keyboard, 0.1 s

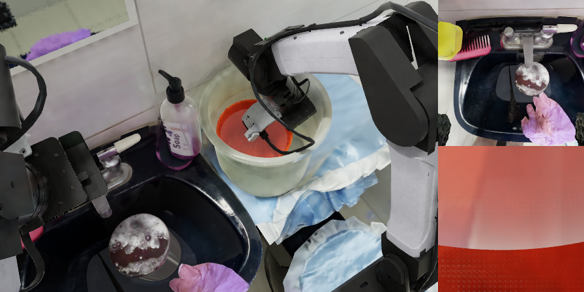R 162 701 480, 40 88 25, -48 -3 88, 22. L -196 404 173, -25 89 39, 86 2 51, 94. Camera 825, 0 87 50, 100 0 0

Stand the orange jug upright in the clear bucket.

R> f4 x22
